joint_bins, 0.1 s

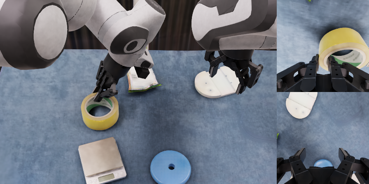R joints 8 -10 -7 -144 -1 135 2, 452 -239 207, 2 1 -100, -71 -70 -2, 71. L joints -11 36 -14 -104 35 114 -16, 544 100 55, -13 49 -86, -97 -26 0, 18. Camera -136 -17 835, 66 0 -75, 0 -100 0

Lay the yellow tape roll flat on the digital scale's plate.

128 139 128 134 129 132 113 213 128 124 127 125 127 127 128 0
